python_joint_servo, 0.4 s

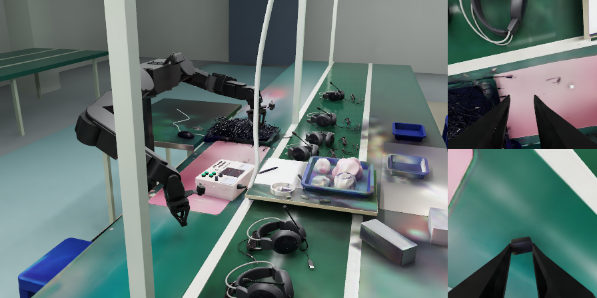R joints -38 77 66 -79 -63 32 44, 344 -500 51, 15 10 -98, 64 -77 2, 35. L joints 30 -65 -39 114 66 28 -78, 380 353 158, 26 -5 -96, -17 -99 0, 40. Camera 954 -1725 812, -33 88 -34, 94 35 0
right.servo_j([-0.667, 1.342, 1.158, -1.380, -1.093, 0.563, 0.772])
right.gripper.move(0.035)
left.servo_j([0.523, -1.131, -0.683, 1.990, 1.152, 0.485, -1.361])
left.gripper.move(0.040)

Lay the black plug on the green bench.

right.servo_j([-0.638, 1.301, 1.178, -1.344, -1.066, 0.555, 0.740])
right.gripper.move(0.030)
